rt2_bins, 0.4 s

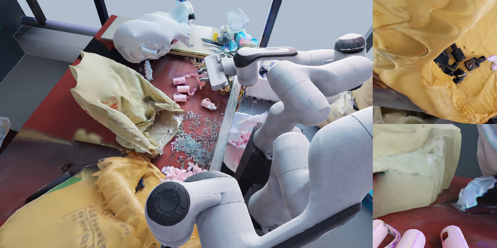R 357 -410 69, 91 33 -25, 34 -94 0, 30. L 298 361 312, 0 -1 -100, 2 -100 1, 78. Camera 248 471 1002, 11 -53 -84, -98 -20 0

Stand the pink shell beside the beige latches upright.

0 128 128 125 128 128 128 193 128 128 128 128 128 128 0
